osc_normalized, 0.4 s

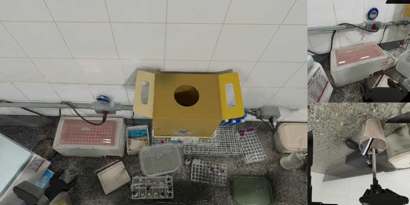R 340 -795 249, 59 -66 -47, 72 69 -8, 12. L 228 425 238, 75 -29 -60, -34 -94 3, 62. Camera 71 39 1200, 48 3 -88, 4 -100 -1

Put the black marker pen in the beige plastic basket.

[0.117, -0.134, 0.025, -0.147, -0.485, 0.019, 1.00, 0.000, 0.000, 0.000, 0.000, 0.000, 0.000, -1.00]
